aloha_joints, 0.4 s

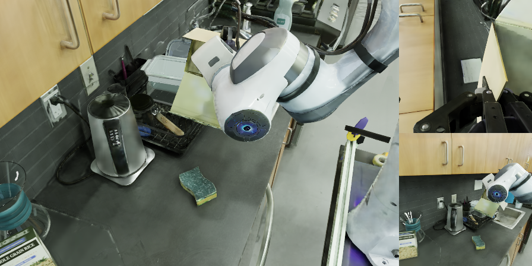R joints 4 -17 8 -157 -94 103 54, 443 -154 418, 39 -91 -12, 2 14 -99, 3. Camera 241 528 801, 26 -67 -69, -93 -36 0
[0.068, -0.301, 0.145, -2.747, -1.640, 1.803, 0.949, 0.03]

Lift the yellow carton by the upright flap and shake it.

[0.278, -0.160, 0.429, -2.570, -1.207, 1.689, 1.000, 0.00]
